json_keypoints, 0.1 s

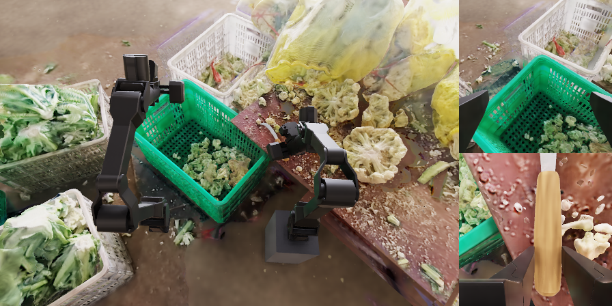R 282 -193 27, 22 25 -94, 36 -92 -16, 18. L 353 240 280, 77 3 -64, 2 -100 -3, 86. Camera -196 -13 931, 46 3 -89, 6 -100 0
{"right": {"points": [255.5, -222.8, 140.1, 274.9, -175.3, 30.1, 288.5, -210.2, 23.9]}, "left": {"points": [260.9, 235.8, 357.2, 354.0, 186.6, 279.0, 351.9, 292.6, 281.7]}}

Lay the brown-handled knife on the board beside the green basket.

{"right": {"points": [255.9, -222.8, 132.8, 278.8, -183.6, 21.2, 286.0, -202.0, 18.0]}, "left": {"points": [260.7, 235.8, 357.1, 354.0, 186.6, 279.1, 351.9, 292.6, 281.7]}}
